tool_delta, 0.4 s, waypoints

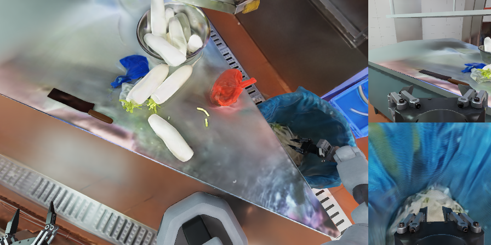R 604 1076 223, -34 85 40, 53 -18 83, 31. L -410 574 -60, -20 27 94, 98 -1 22, 90. Camera 770, 0 95 30, 100 0 0

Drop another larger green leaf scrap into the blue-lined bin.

R624498419516499451501
